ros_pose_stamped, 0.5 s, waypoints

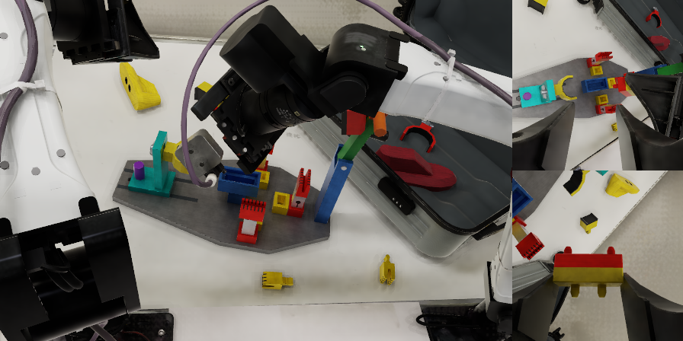R 236 127 259, 47 45 -76, 38 67 64, 60. L 248 257 346, 67 -59 -46, -35 -79 50, 39. Camera -252 190 710, 63 -15 -76, -8 -99 13
right_pose: {position: {x: 0.2358, y: 0.1265, z: 0.2591}, orientation: {x: 0.272, y: 0.897, z: 0.304, w: 0.172}}
right_gripper: {position: 0.0597}
left_pose: {position: {x: 0.2482, y: 0.2572, z: 0.3460}, orientation: {x: 0.852, y: -0.054, z: 0.413, w: 0.318}}
left_gripper: {position: 0.0393}

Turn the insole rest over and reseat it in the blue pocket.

right_pose: {position: {x: 0.2494, y: 0.0886, z: 0.1875}, orientation: {x: 0.112, y: 0.975, z: -0.001, w: 0.189}}
right_gripper: {position: 0.0188}
left_pose: {position: {x: 0.2455, y: 0.2560, z: 0.3435}, orientation: {x: 0.854, y: -0.051, z: 0.405, w: 0.321}}
left_gripper: {position: 0.0404}
